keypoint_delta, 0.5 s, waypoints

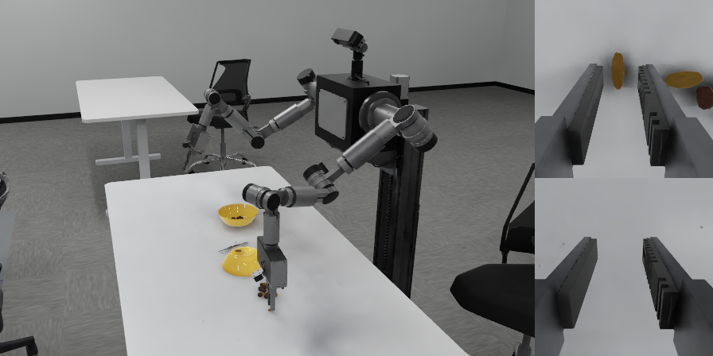R -332 716 2078, -40 91 -14, -33 0 94, 24. L 11 845 1291, 0 100 -1, -25 1 97, 19. Camera 869, 0 34 94, 100 0 0

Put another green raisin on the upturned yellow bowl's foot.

R500500500501500496498500504 L501511499503500488495500515
